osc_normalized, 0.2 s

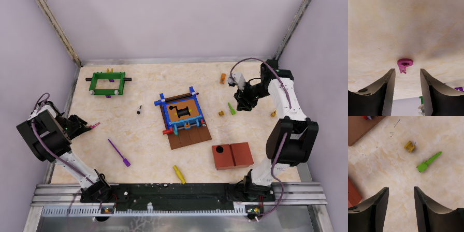R 342 -279 156, 24 54 -80, 92 -40 1, 36. L 313 445 25, 17 -18 -97, 76 65 1, 36. Camera -159 -17 945, 49 3 -87, 0 -100 -3

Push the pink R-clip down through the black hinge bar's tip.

[0.000, 0.000, 0.000, 0.000, 0.000, 0.000, 0.16, 0.004, -0.004, -0.032, 0.000, 0.000, 0.000, 0.15]
